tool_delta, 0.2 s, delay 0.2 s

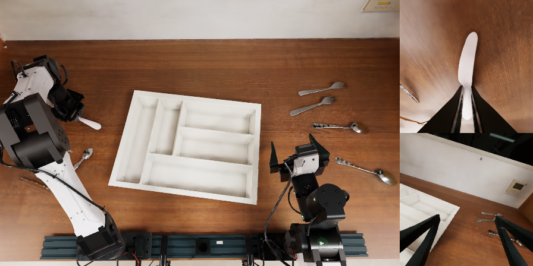R 235 633 251, -11 9 99, 96 -25 13, 94. L -422 798 410, -1 100 -2, 39 2 92, 15. Camera 813, 0 91 40, 100 0 0

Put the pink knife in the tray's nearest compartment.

R500500500 L419494407491509553485
